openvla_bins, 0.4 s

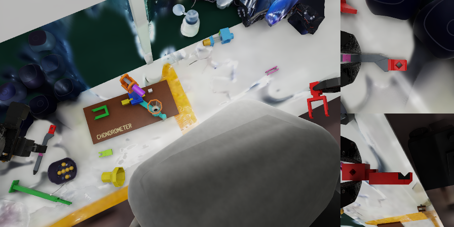R 510 -84 773, -64 17 75, -77 -12 -63, 30. L -487 130 850, 0 20 98, 98 22 -5, 13. Camera 873, 0 -20 -98

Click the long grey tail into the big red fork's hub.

75 135 84 124 86 119 0 128 128 128 128 128 128 0
